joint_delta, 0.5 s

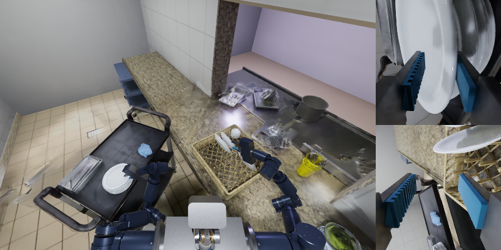R joints 152 -71 52 102 40 -75 -69, 581 -248 290, 73 49 -47, -41 -25 -88, 40. L joints -114 -113 113 -102 76 123 30, 415 501 154, 15 74 -66, -12 -65 -75, 26. Camera -94 40 1181, 70 3 -71, 1 -100 -3

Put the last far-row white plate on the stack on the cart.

R501502503497506499497499 L475462501503537517530559
